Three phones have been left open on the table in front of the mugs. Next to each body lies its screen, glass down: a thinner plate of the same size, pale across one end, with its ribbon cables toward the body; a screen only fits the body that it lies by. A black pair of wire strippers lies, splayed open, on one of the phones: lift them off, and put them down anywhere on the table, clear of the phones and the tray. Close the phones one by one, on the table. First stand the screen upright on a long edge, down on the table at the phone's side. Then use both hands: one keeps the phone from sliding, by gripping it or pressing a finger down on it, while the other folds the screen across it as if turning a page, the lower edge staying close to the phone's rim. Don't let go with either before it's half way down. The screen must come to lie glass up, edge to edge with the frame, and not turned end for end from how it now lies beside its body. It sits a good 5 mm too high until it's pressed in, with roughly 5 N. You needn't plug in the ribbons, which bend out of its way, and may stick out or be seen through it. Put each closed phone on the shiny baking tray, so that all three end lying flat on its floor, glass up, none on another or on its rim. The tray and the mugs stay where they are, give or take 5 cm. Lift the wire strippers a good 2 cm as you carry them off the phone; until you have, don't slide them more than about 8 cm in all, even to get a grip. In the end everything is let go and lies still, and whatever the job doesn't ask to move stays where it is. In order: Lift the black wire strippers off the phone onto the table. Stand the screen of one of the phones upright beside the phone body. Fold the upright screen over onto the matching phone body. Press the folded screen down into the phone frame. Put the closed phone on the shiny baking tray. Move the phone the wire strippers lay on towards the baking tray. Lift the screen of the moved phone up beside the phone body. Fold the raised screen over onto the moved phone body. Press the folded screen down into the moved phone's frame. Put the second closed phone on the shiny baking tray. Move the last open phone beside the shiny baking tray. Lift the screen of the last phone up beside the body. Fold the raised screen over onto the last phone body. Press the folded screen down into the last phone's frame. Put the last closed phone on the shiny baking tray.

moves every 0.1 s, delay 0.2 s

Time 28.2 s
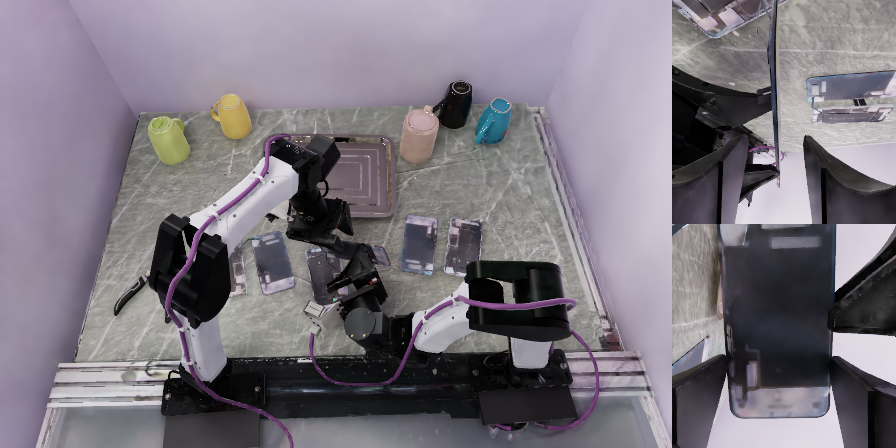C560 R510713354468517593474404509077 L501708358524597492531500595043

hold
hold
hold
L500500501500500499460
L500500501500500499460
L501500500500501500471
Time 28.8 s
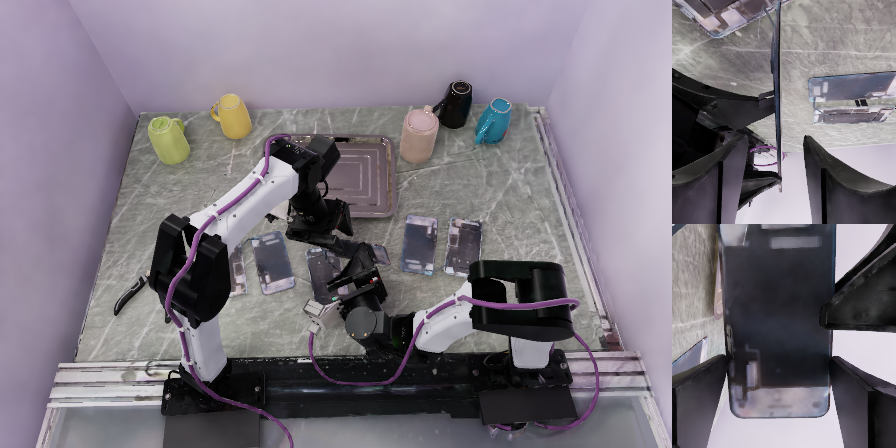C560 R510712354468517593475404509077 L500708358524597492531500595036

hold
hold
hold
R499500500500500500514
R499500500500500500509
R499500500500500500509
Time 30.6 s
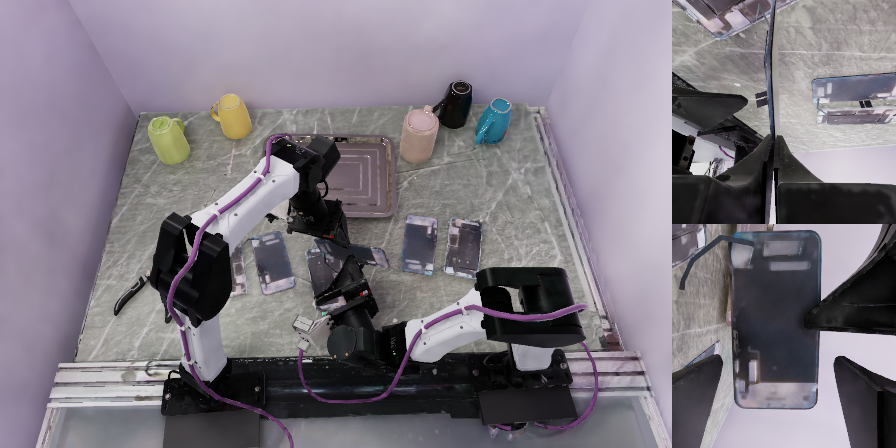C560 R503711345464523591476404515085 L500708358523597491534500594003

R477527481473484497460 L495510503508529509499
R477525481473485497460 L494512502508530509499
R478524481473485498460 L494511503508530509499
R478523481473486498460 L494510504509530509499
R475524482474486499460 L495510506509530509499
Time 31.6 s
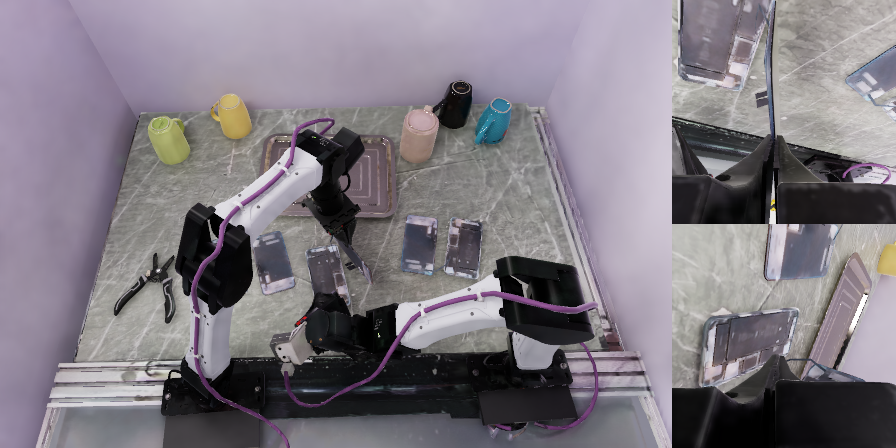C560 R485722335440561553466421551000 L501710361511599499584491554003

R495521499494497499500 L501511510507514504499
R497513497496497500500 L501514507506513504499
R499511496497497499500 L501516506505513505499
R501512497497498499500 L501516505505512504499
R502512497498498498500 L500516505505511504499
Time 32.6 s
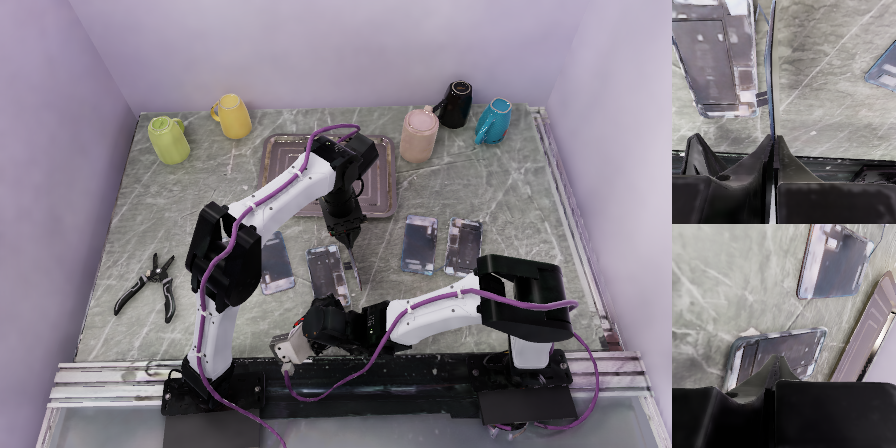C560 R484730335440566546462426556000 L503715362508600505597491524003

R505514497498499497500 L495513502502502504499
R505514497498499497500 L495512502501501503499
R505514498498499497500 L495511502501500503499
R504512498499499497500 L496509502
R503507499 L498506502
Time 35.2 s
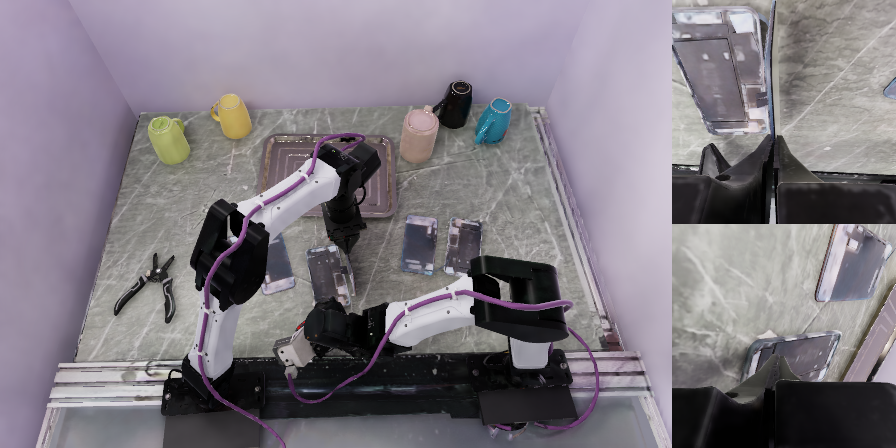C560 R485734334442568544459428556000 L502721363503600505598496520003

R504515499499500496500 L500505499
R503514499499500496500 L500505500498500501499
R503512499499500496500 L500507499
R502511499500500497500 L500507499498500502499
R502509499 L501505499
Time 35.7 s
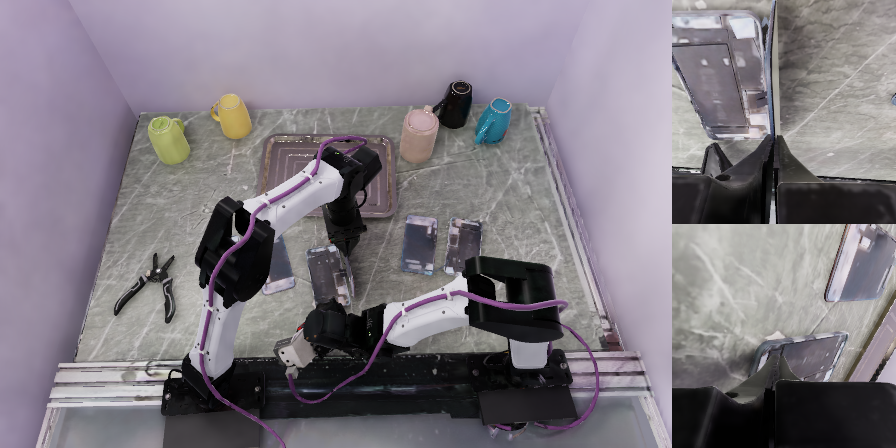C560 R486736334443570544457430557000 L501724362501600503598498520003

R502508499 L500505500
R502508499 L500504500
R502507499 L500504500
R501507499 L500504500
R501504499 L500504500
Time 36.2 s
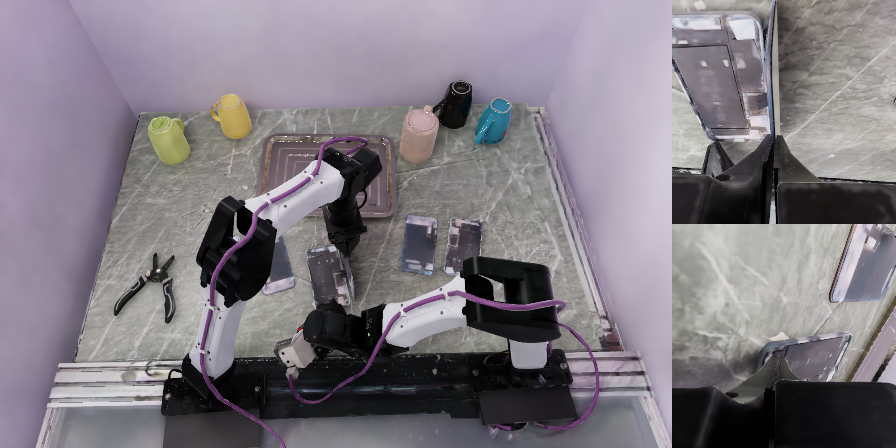C560 R486737334444570544457430557000 L501725362501600502598499520003

R500502499 L500504500
R500502499 L500504500
R500502499 L500504500
R501502499 L500504500
R501502499 L500504500
R501502499 L500504500
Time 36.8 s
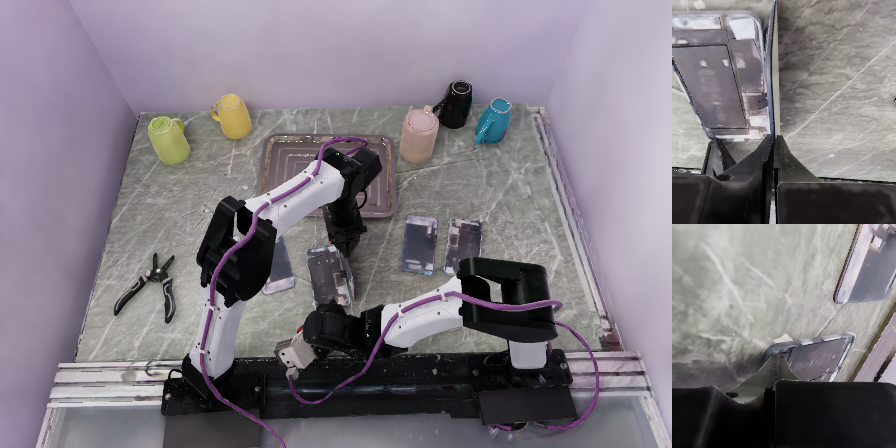C560 R486738334445570544456430556000 L501725362501600502598499520003

R501502499 L500504500
L500504500
L500504500
L500504500
L500504500
L502495503502500493499
L503486506505501485499
L500483506507501478499
L497480506509502473499
L497479507510502471499
L498478508510503472499
L501478508511503472499
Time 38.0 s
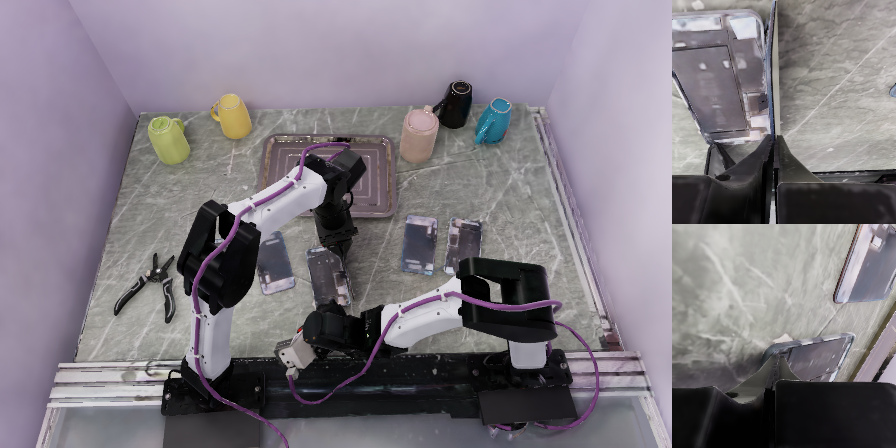C560 R486738334445570545456430556000 L499725361515599504597485521003

L502478508511504472499
L501480507511504472499
L500479508512505472499
L499481508512505472499
L498481507512505473499
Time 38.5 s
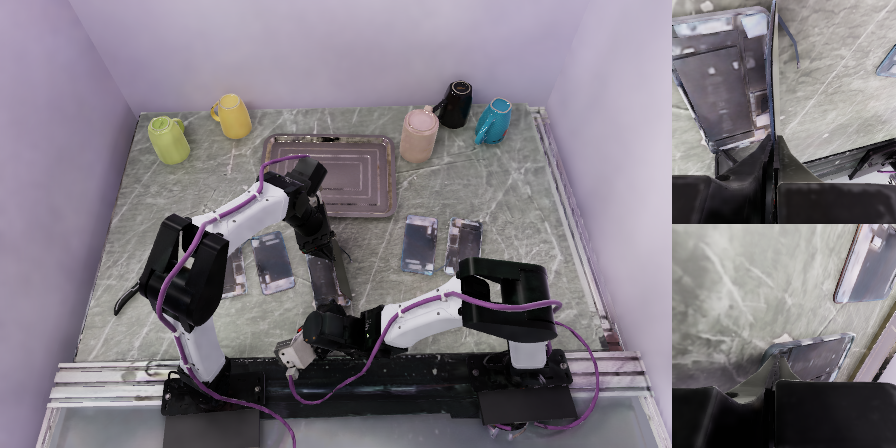C560 R486738334445570545456430556000 L494725360538592509590461521003

L497482507512504474499
L496483506512504475499
L496484506512504477499
L496484506512504478499
L497486505511504480499
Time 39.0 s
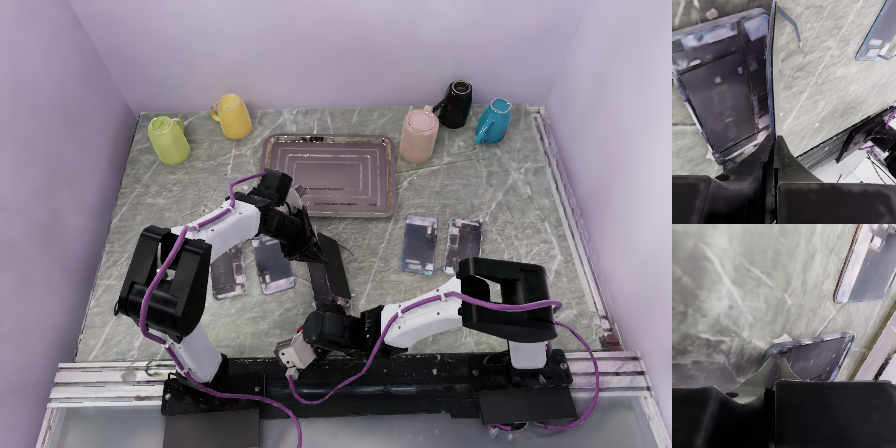C560 R486738334445570545456430556000 L490727360560579513577439518003

L497487505511503482499
L498489504509503486499
L499491503508502489499
L499492502506502492499
L499494501505502493499
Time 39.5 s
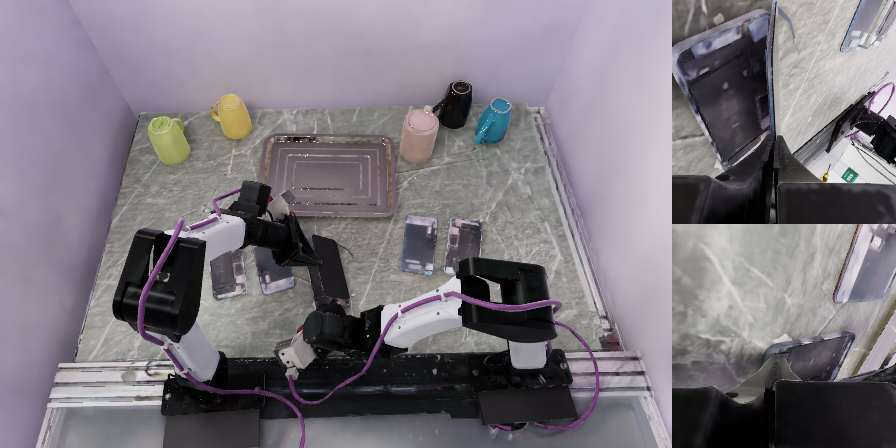C560 R486738334445570545456430556000 L487728359572568516566426516003

L499495500503502494499
L498498499502502495499
L498499499502502495499
L498499499502501496499
L499498499502501496499
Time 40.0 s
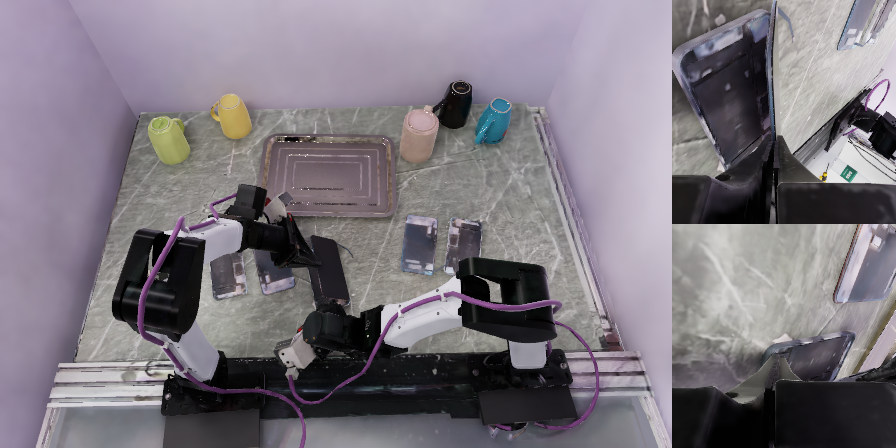C560 R486738334445570545456430556000 L487729359574565517563424514003

L499497499501501497499
L499497499
L499497499
L499497499
L499497499
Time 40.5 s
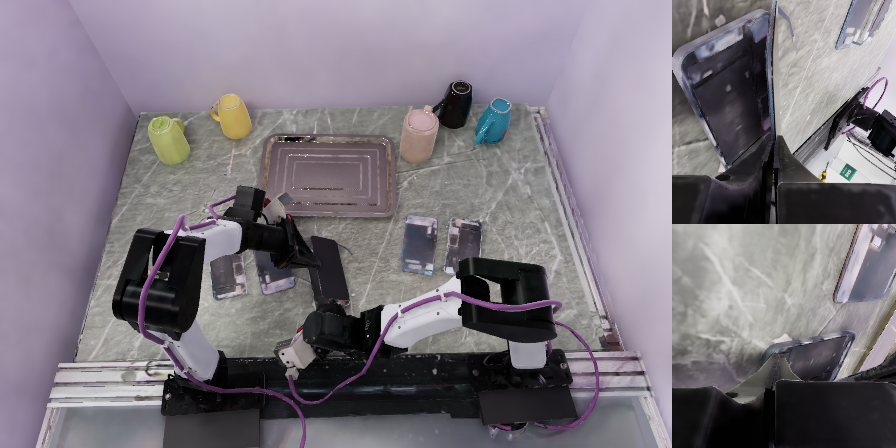C560 R486738334445570545456430556000 L487729359576563517562422514003

L500497500
L501497500
L502497500
L502497500
L502497500
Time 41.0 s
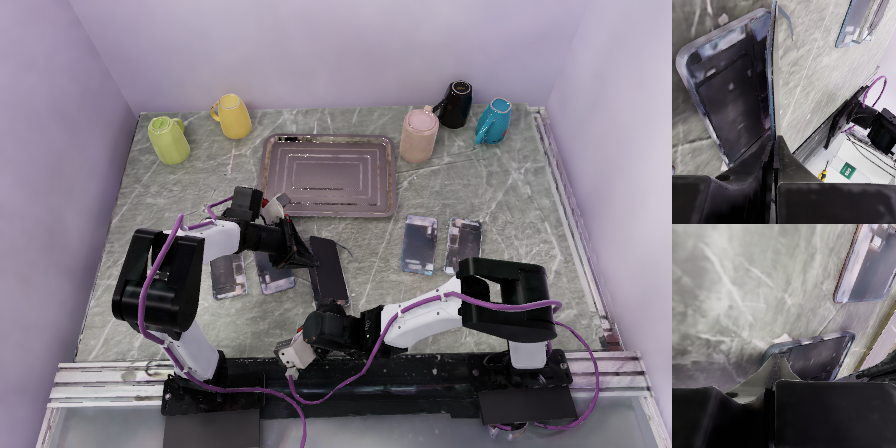C560 R486738334445570545456430556000 L486729359576562517561422513003

L502497500
L501498500
L501498500
L501498500
hold
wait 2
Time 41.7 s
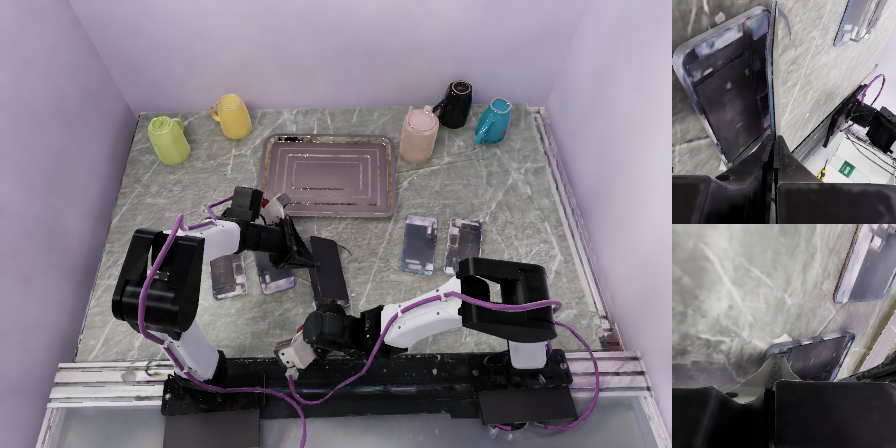C560 R486738334445570545456430556000 L486729359577562517560421513003

L499496499501500500499
L497492498502500500499
L497493498
L498494499
L498497500
L498499500
R494487499500499504500 L498499500
R486474498500498508500 L498500500
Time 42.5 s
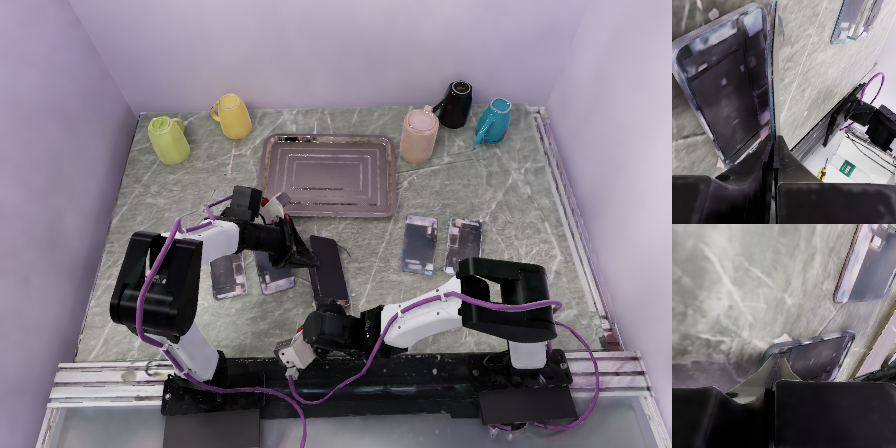C560 R486738334445570545456430556000 L486728358577562517560421512003

R484471497500498509500 L498500500
R485468498500499510500 L498500499
R486465499500499511500
R491463493500501510500
R496461487500502508500
R495456479500501510500
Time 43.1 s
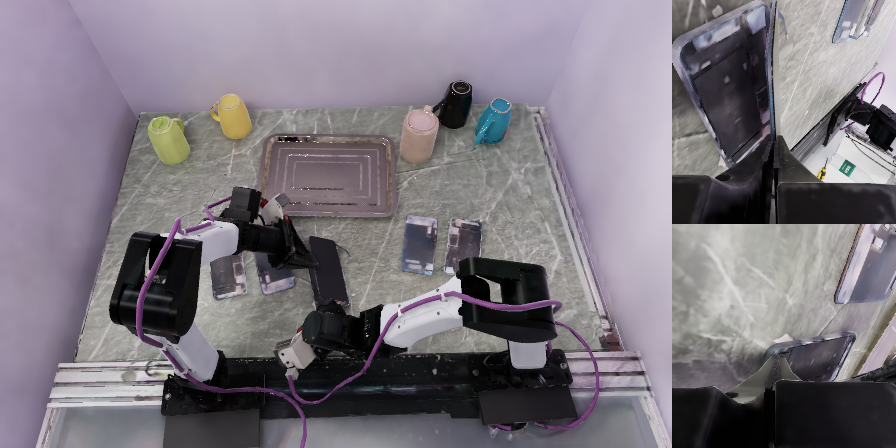C560 R486738334445571544455431557000 L486728358577562517560421512003

R492452477501501511500
R489450481502502513500
R489452486502503513500
R488457494502503513500
R490464500502504512500 L501501500
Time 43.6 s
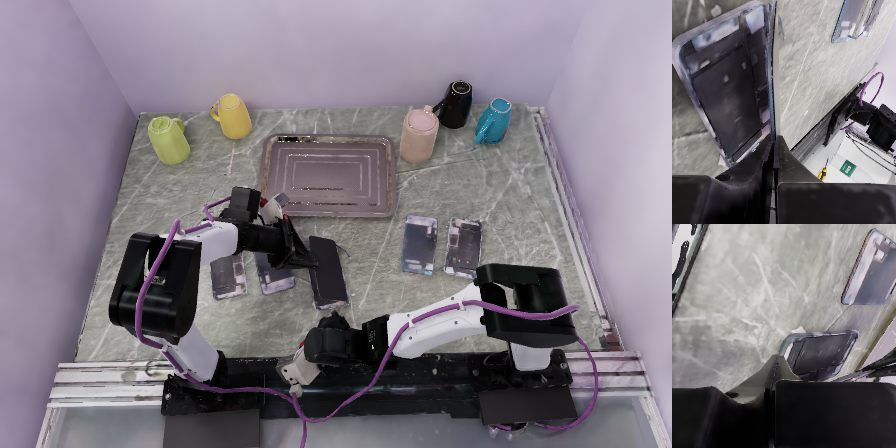C560 R488734325445573541452433557000 L486727358577561517560421512003

R490469504502504511500 L501501499
R491472505502504510500 L501501498
R491474505502503510500 L501500498
R492476506502503509500 L501500499
R492479507502503509500 L502500499499499500499
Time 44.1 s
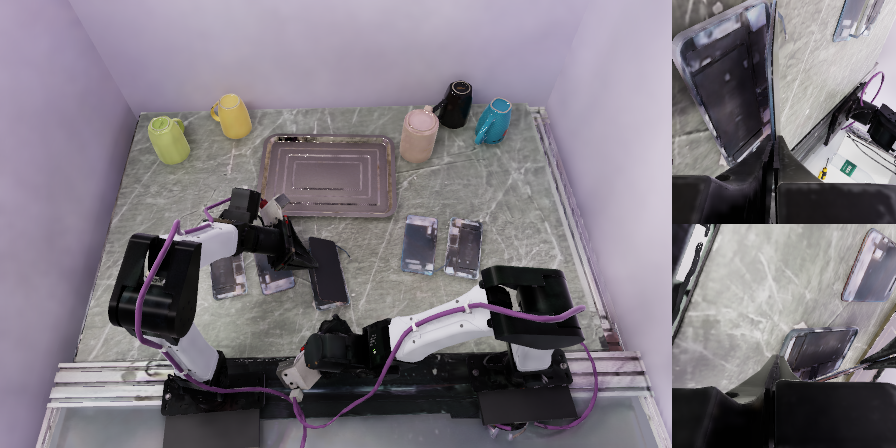C560 R489733323446573541452433557000 L485728357577561517560421512003

R493481506502503508500 L502501499
R493482505502502508500 L502501499
R493482505502502508500 L502501499
R493482505502502508500
R493482505502502508500
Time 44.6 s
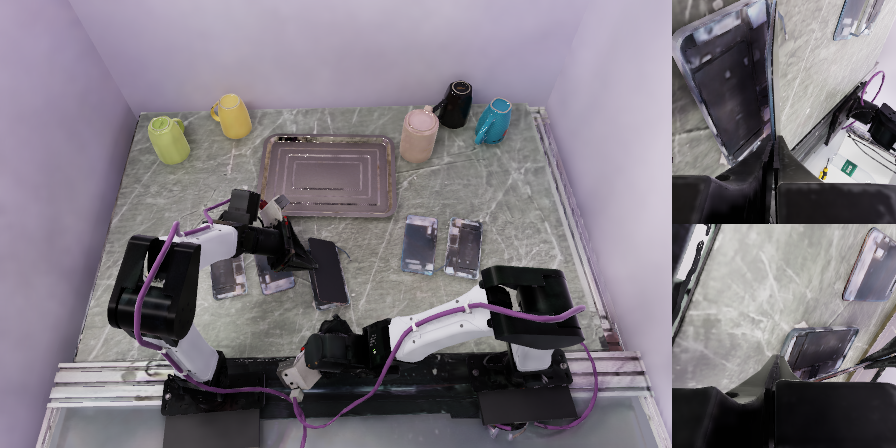C560 R489733323446574541452433557000 L485728357577561517560421512003

R493482505502502508500
R493482505502502508500
R494483505502502507500
R495485504502502506500
R497490503501501504500
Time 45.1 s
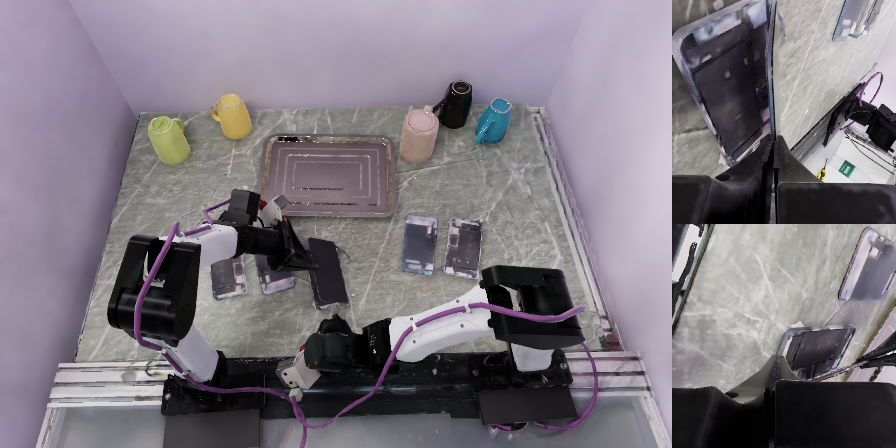C560 R488732324445572542454432557000 L486728357577561518560421513003

R499496502
hold
R502502500
R502503499
R501502499
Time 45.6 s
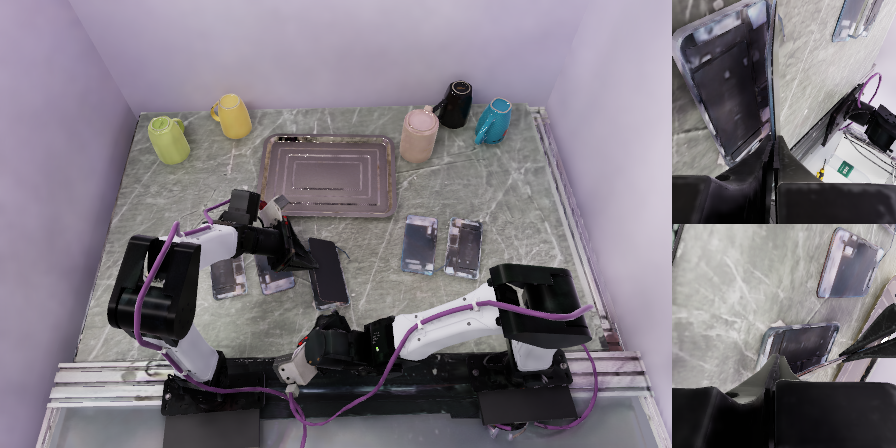C560 R487728325442569544459429557000 L486728357577561518560421513003

R501502499
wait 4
L499505499498500501499
L499511497496500501499
L499511497495500501499
L499512497495500501499
L499511497495500501499
L499509498496500501499
R502486498498500500514 L499507498497500501499
R504471497495501501505 L499507498
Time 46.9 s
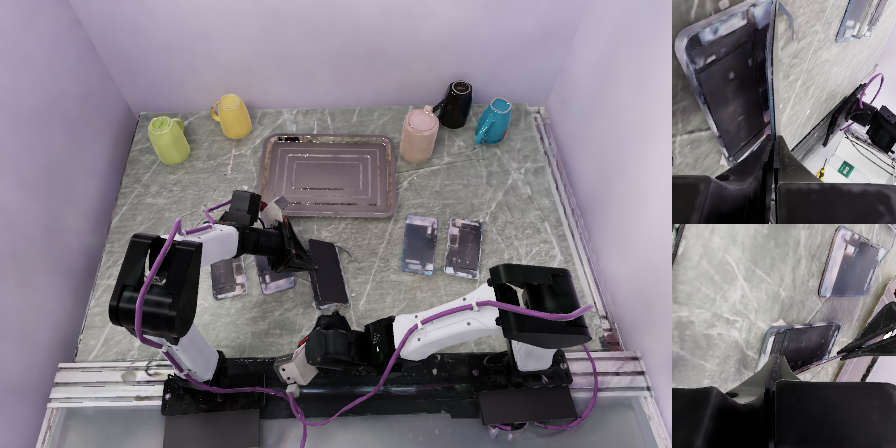C560 R487728325442569544458429557000 L486729357577562517560421514003

R503468497495501501500 L499506498
R509465503489506507500 L497507499500501500499
R517472510484510510506 L495507500503501499499
R530482517479514511509 L493510499503501500499
R537490518477515511508 L493513497
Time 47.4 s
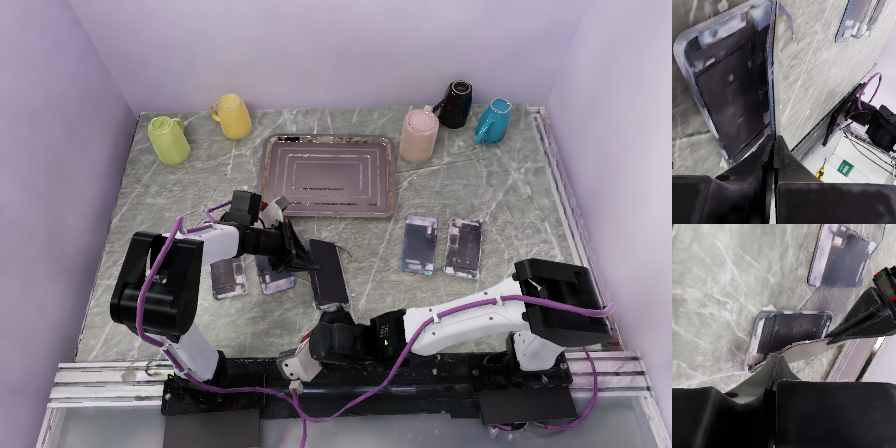C560 R490721325442570542460431560000 L486729357577561517559421514003

R539497514476514511508 L492515497
R537500511476514511505 L491518497
R535501510476513512509 L491521497500500504514
R534500510476513512505 L491522496499500505500
R532500509475513513508 L491522495499499506500
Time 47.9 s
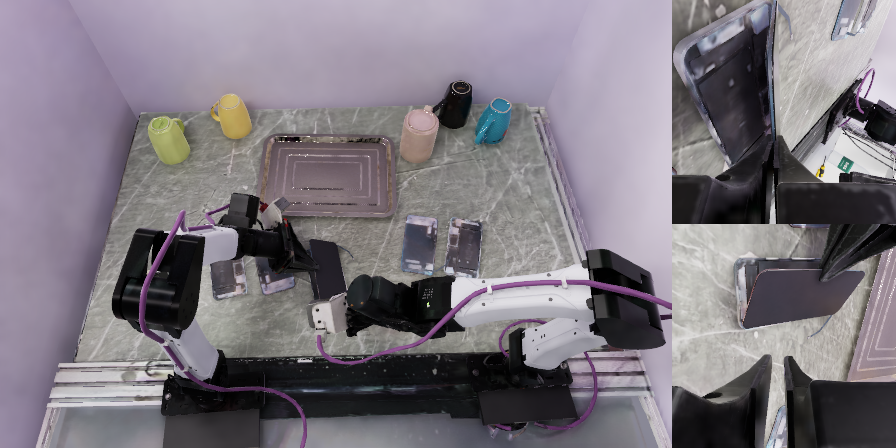C560 R504715334439570538485443581013 L486730357580557517556418511003

R531500508475512513505 L493511499502500502493
R531501508475512513509 L495503502504500501492
R531503507475511513505 L496500504504500500495
R530504506474510513508 L498497504504500501512
R528504504474509514505 L499494504504500501512
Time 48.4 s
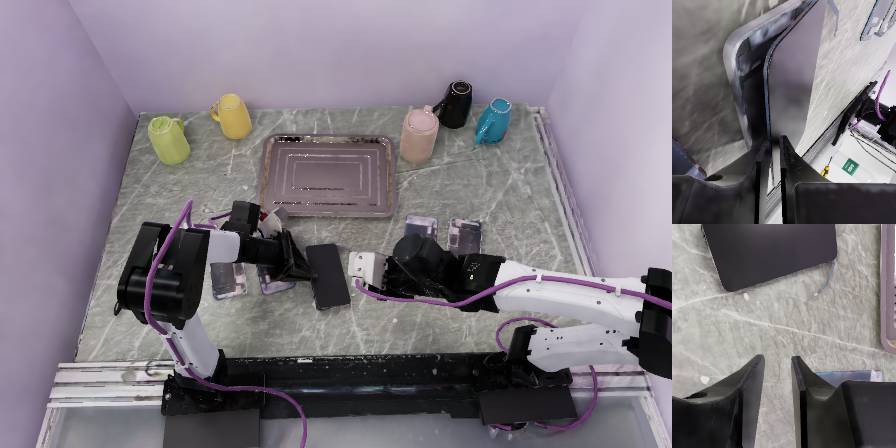C560 R519713343435568535512464592024 L484737355578561515560421515008

R527504504474508514509 L497491502504501501510
R527503504474508515506 L494487500504502500500
R527503508477510514508 L490482499504502500500
R526504512480511512505 L487478500504503500500
R520503509484508510500 L487477502505502499500
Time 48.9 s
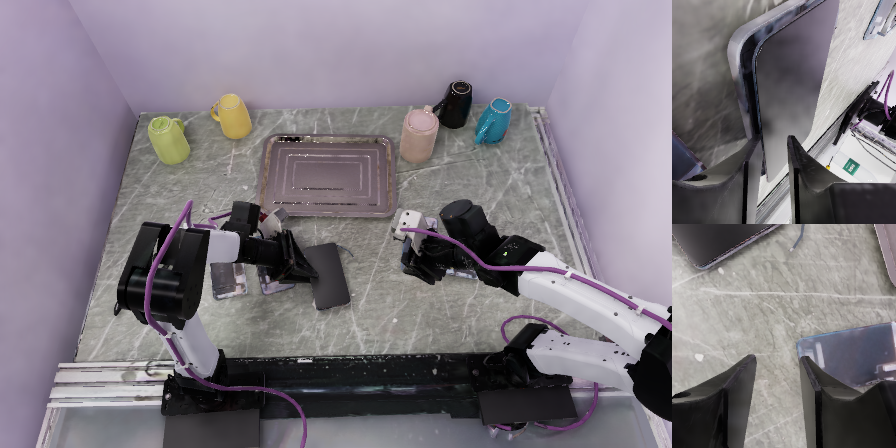C560 R533713352432565533535491593035 L484737354577562514561422516020

R508502502488503507500 L483472502504501499500
R499501496492499505500 L479468501502499498500
R493500493494497503500 L481456508505497500500
R493498495496497503500 L487448516508496502500
R493498496496498503500 L494453515509497503500
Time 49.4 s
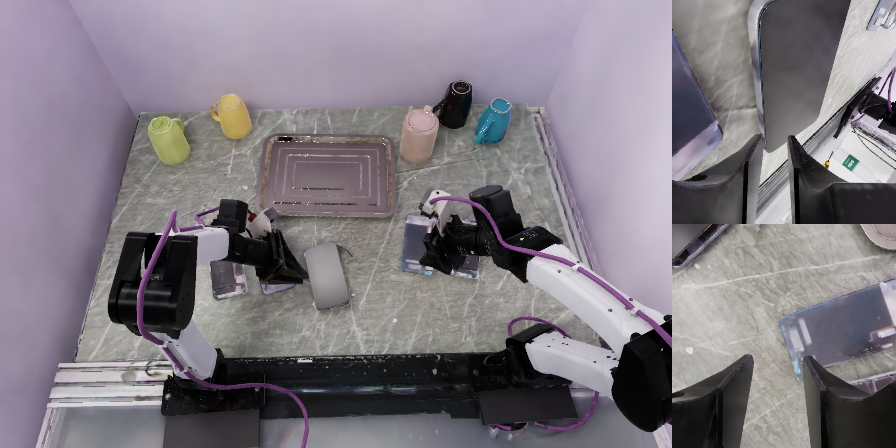C560 R541713356431564534547505588039 L477733353575565514562424519020

R494497497497498503500 L500463513512494509500
R494497497497498502500 L503476507512491514500
R494497497498498502500 L506483505514488518506
R494496497498498502500 L507489505516486519506
R494496498498498502500 L504495509517483520507
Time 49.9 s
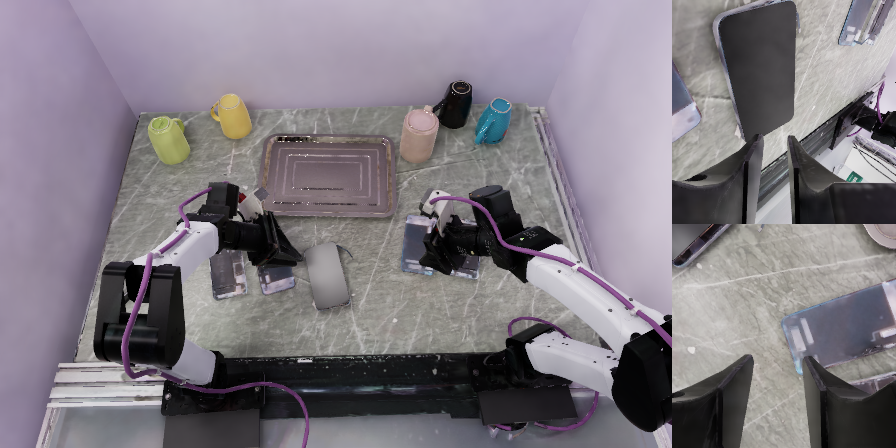C560 R541713356431564533547505588039 L477720357569568526567427512020

R495496499498498502500 L502497514517481520500
R495495499 L502495517519480520505
R496495501 L501493519521480520500
R497495501 L501495518521480520505
R498497501 L500497519521480520500
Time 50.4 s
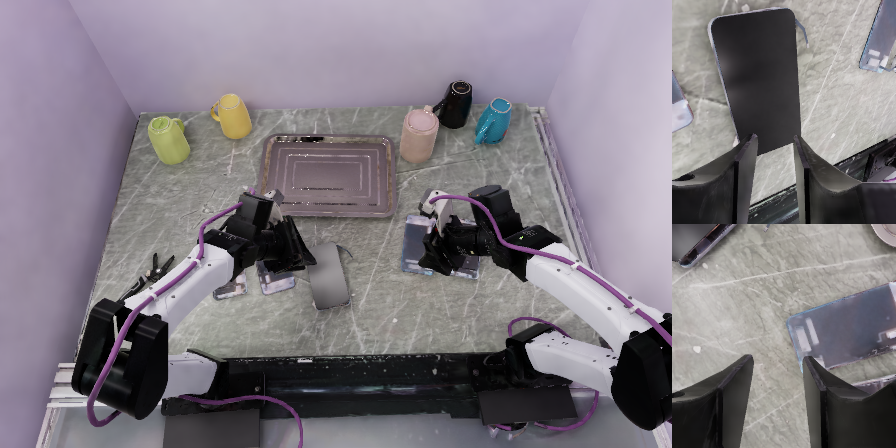C560 R541713355430564531546508588039 L482720355547577543582444510029

R499499501501500500500 L501494521522480519505
L502492523523479519500
L502493522523479519505
L504490522523480518500
L507487519522483515505
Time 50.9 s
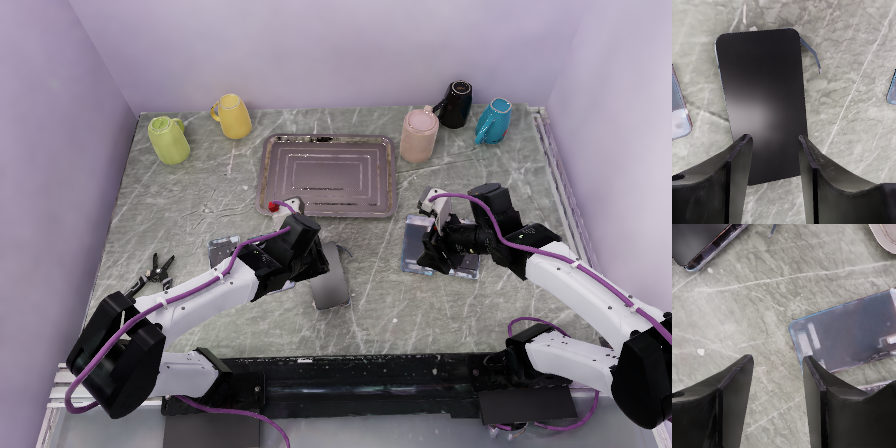C560 R540712355429563531545508589039 L487723355521576561593466511036

L509485517520487512500
L508487513517490509500
L503490512513491507500
L501491512510492505500
L500491513509493504500
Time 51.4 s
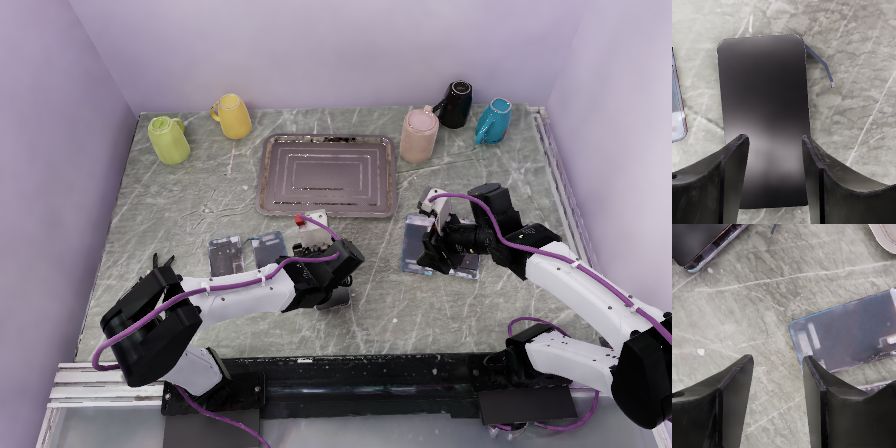C560 R540712355429563531545508589039 L491727355500569573598485514041

L500491511508494503500
L500492510507495503500
L501492509507496503500
L501492509507496503500
L502490510507496502500
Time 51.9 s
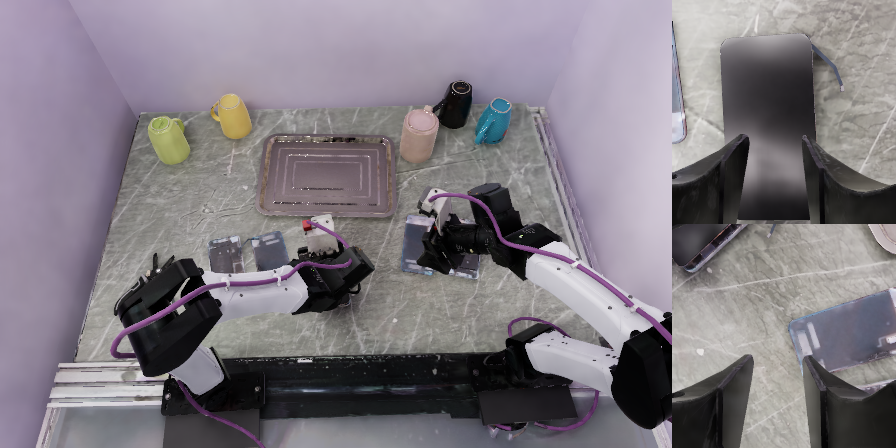C560 R540712356429563531546508589039 L491730355493567574598491517041

L502487510507496500500
L502484511507496499500
L501484511507496499500
L502484511506496499500
L502484511506496499500
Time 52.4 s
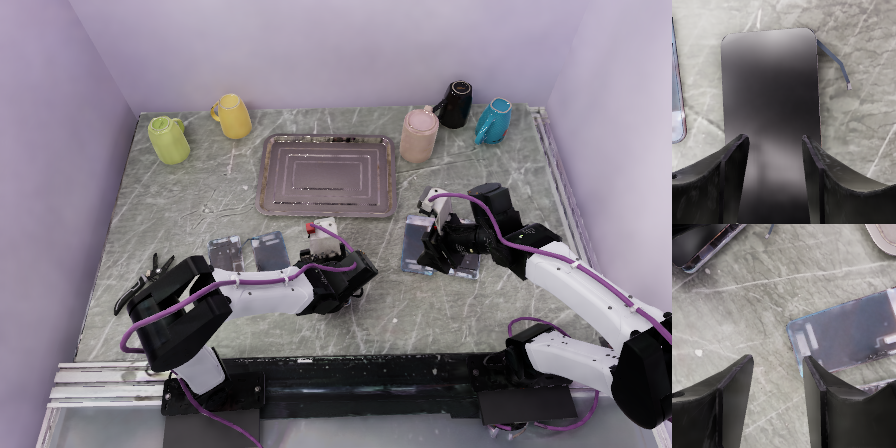C560 R540712356429563532546507589039 L491732355491566574598494517041

L501486509505497499500
L498492505504498500500
L496497501
L497498500
L498499499
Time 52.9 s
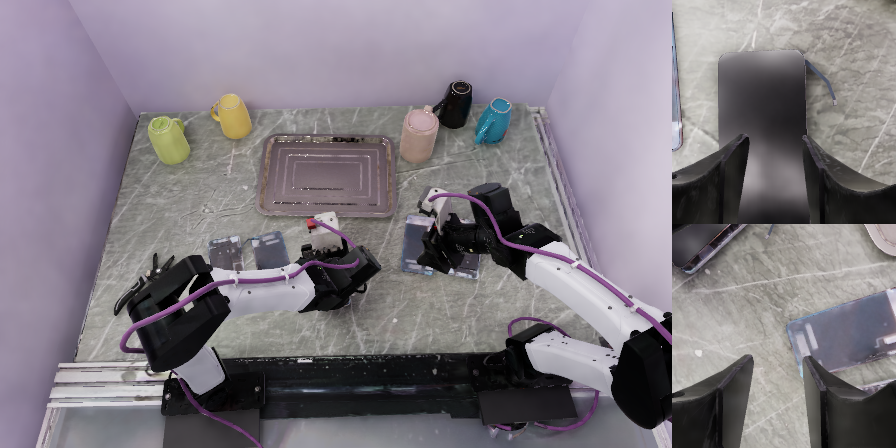C560 R540712356429563532546507589039 L492728357490562578598492519041

hold
hold
hold
hold
L499501499
L498503498
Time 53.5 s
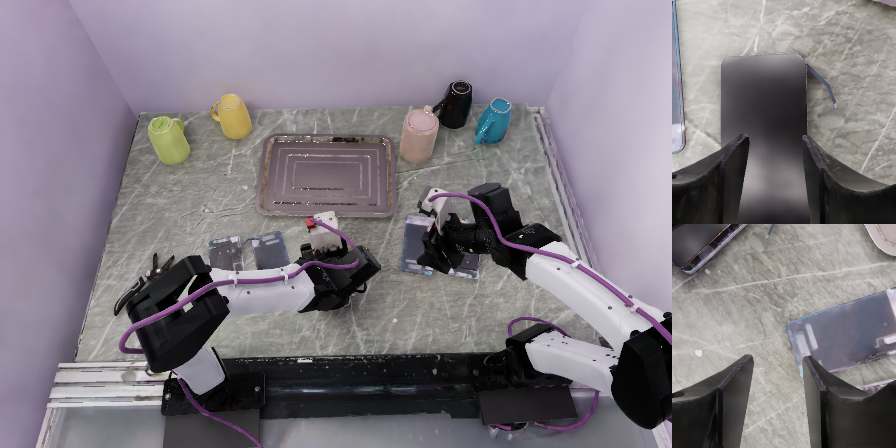C560 R540712356429563532546507589039 L492728358489561578598492520041

L498504498
L499503498
hold
hold
hold
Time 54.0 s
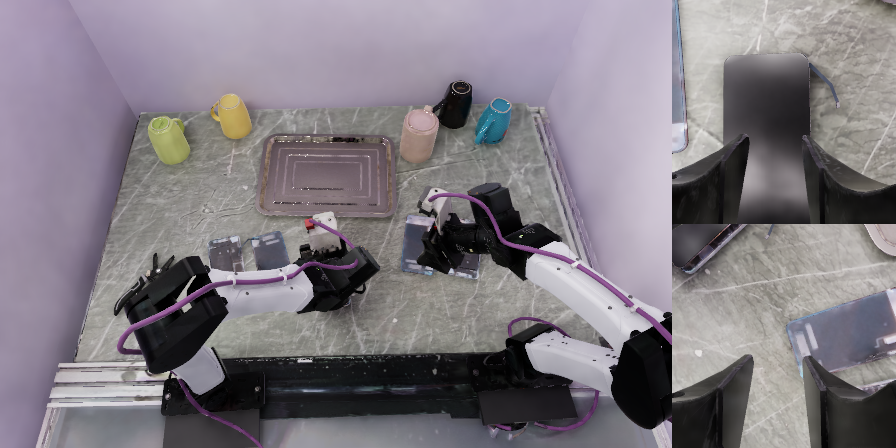C560 R540712356429563532546507589039 L491728357489562578598492520041

L500509500498499502500
L500516500497498504500
L499520500496498505500
L498521500496498505500
L499516501497499504500
L501512501498499503500
L501512500498499503500
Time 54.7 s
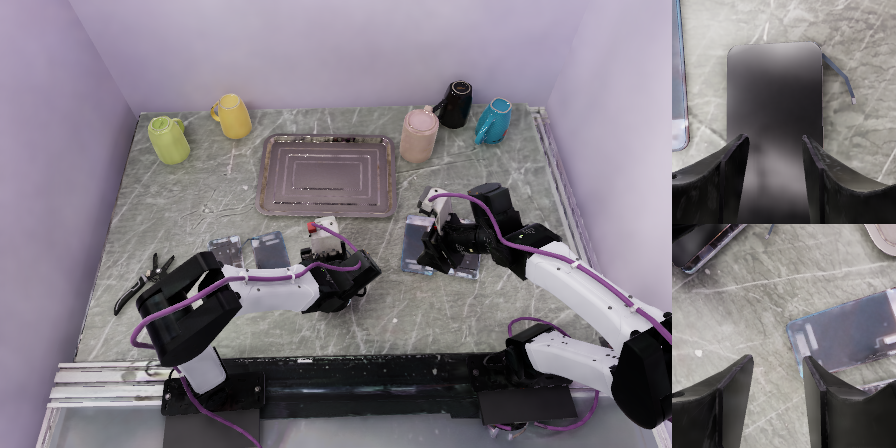C560 R540712356429563532546507589039 L490733357486564576598497521041

L501513500498499503500
L500513499497500503500
L500515497496500503500
L499518494494501504500
L497521491492501505500
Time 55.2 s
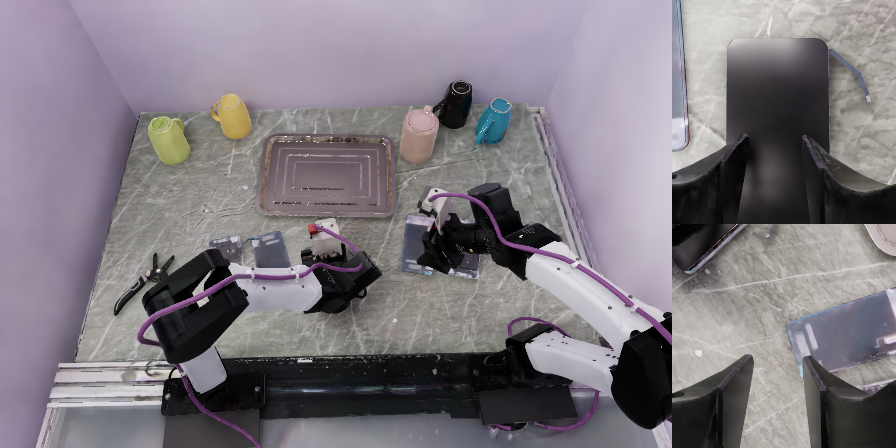C560 R540712356429563532546507589039 L490735356484564575598499521041

L495526488489502506500
L495529485488502506500
L495531484487503506500
L495528484488503505500
L494529483487503506500
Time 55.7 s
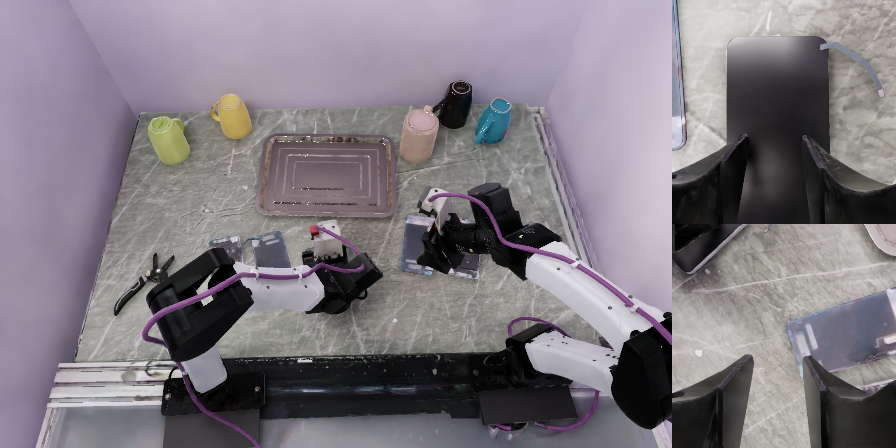C560 R540712356429563532546507589039 L490736356484564575598500521041

L493532481485503506500
L492534480484503507500
L491536478483504507500
L490539476482504507500
L490539476482504507500
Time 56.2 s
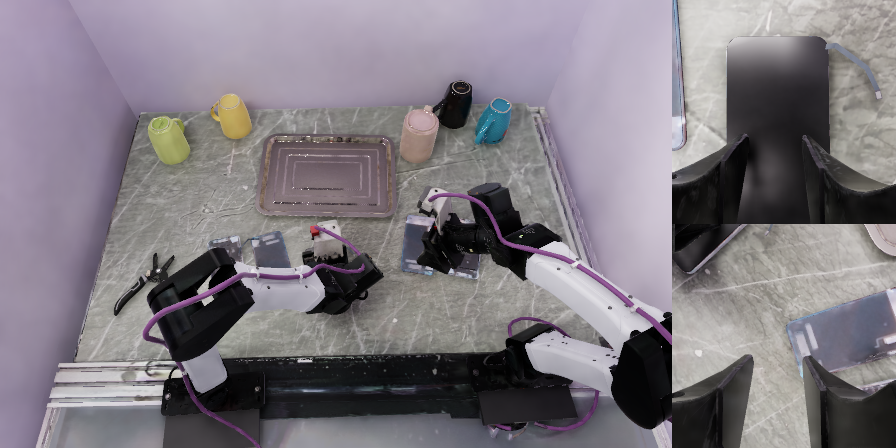C560 R540712356429563532546507589039 L490736356483564575598501521041

L490539476482504507500
L491539476482504507500
L490539476482504507500
L491539476482504507500
L490539476482504507500
L490539476482504507500
L491539476482504507500
L490539476482504507500
L491539476482504507500
L490539476482504507500
L498521488490502504500
L505503500497501500500
L512484510504499496500
L519467520511498491500
L521456521513498488540
L521448522515497486540
L515458518513497488534
L511473513509498492507
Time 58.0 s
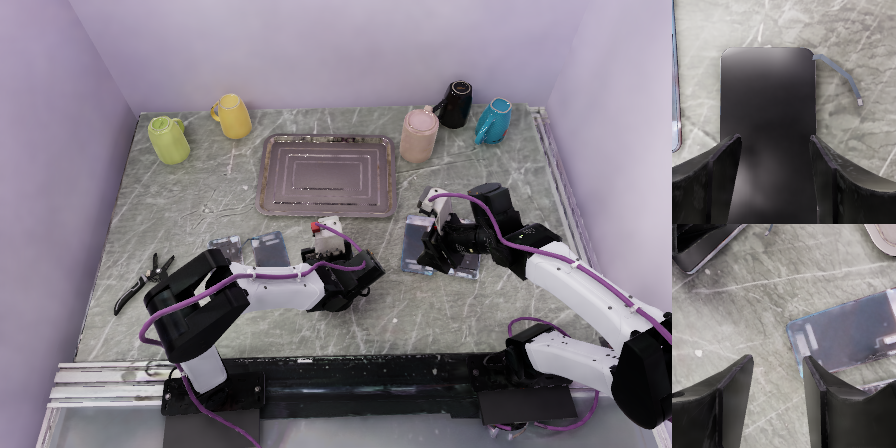C560 R540712356429563532546507589039 L492731358486562577598496521066

L505488508506498496500
L503495505504499498500
L501500503502499500500
L499505501500499501500
L497508499499500502500
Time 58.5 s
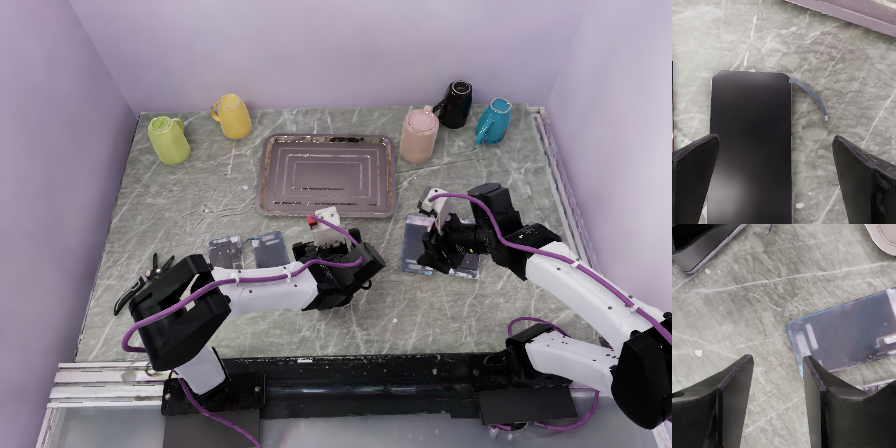C560 R540712356429563532546507589039 L494725360489557581597487522085

L496512497498500502500
L496515496496500503500
L497516496496501503500
L498516496495501503500
L498518494495501503500
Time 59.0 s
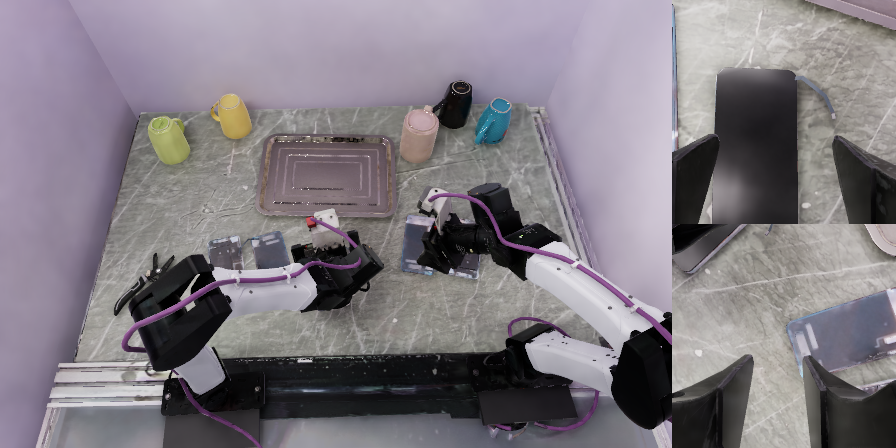C560 R540712356429563532546507589039 L493726360488558581597489522085

L497520494494501503500
L497521493494501504500
L497520493494501503500
L499517494494501503500
L499514495495501502500
